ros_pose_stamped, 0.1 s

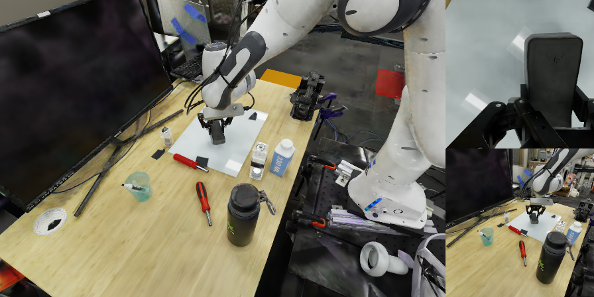R 578 -53 58, 1 2 -100, 80 60 2, 48. Camera 270 560 717, 28 -61 -74, -91 -41 0
pose: {position: {x: 0.5779, y: -0.0526, z: 0.0582}, orientation: {x: 0.448, y: 0.894, z: 0.011, w: 0.002}}
gripper: {position: 0.0480}

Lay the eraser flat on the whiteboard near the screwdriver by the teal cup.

pose: {position: {x: 0.6268, y: -0.0331, z: 0.0583}, orientation: {x: 0.375, y: 0.927, z: -0.001, w: -0.005}}
gripper: {position: 0.0079}
